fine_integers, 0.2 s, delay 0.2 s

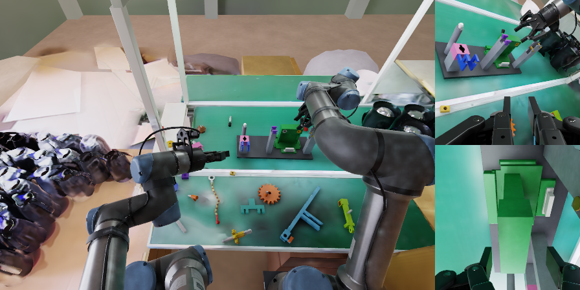R 707 -374 155, 0 44 -90, -100 0 0, 58. L 390 -5 306, 53 -71 -45, -42 -69 59, 20. Camera -85 -1 914, 65 2 -76, 3 -100 -1
70671,-37396,15546,-19674,19761,4526,5812,39013,-515,30574,21600,-2280,9050,2033

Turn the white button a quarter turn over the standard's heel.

66973,-34524,14693,-21403,21274,-1001,5843,39017,-510,30569,21590,-2284,9057,2026
